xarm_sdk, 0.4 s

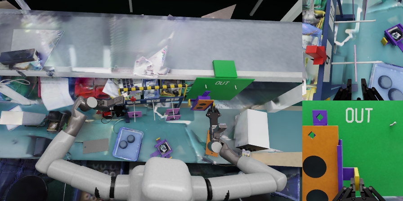R 462 -360 252, 98 0 19, 0 -100 0, 8. L 413 207 243, 8 -67 -73, -99 -11 -1, 20. Camera 77 54 1222, 39 -1 -92, 2 -100 2
right.set_servo_cartesian([461.8, -360.0, 252.3, 0.8, -79.1, 179.0])
right.set_gripper_position(97)
left.set_servo_cartesian([413.4, 207.4, 242.9, -179.4, -42.8, -84.2])
left.set_gripper_position(236)

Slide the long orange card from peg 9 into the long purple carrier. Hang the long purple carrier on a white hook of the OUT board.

right.set_servo_cartesian([483.3, -359.5, 249.5, -0.2, -79.8, 180.0])
right.set_gripper_position(0)
left.set_servo_cartesian([413.4, 207.4, 243.0, -179.5, -42.8, -84.2])
left.set_gripper_position(247)
